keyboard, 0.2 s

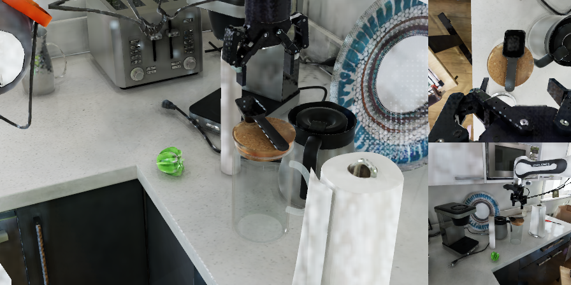R 85 525 1066, 0 100 1, 89 0 46, 88. Camera 841, 0 52 85, 100 0 0

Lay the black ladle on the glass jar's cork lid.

esc
